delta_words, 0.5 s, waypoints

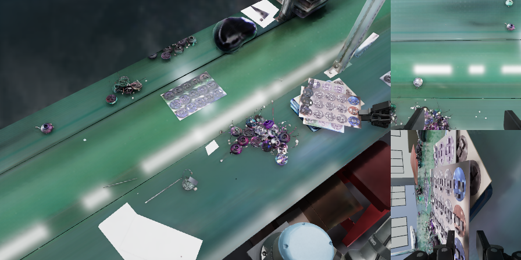R 611 976 633, -90 37 22, 36 93 -9, 28. L -522 580 56, -28 87 41, 83 1 56, 88. Camera 1023, 0 86 51, 100 0 0

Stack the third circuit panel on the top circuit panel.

R left 10 up 10 away 3 tipaway 0 close 11
